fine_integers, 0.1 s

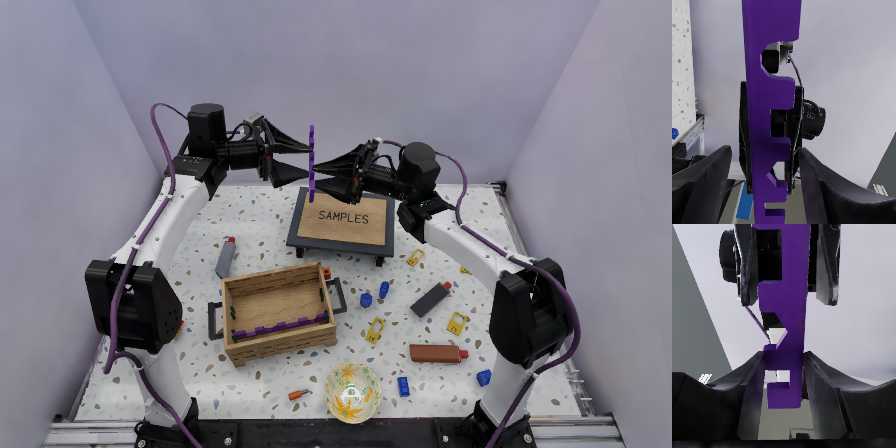R 399 40 387, 29 95 8, -12 12 -98, 32. L 446 67 381, 31 -94 -16, 13 -12 98, 52. Camera -110 21 871, 62 -2 -78, -2 -100 2
39913,4038,38699,-14509,3311,-1109,3180,44554,6669,38120,16948,3484,1720,5222

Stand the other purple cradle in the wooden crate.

39803,3521,36313,-15404,3197,-1151,0,43340,8255,37975,17082,2418,2129,5029
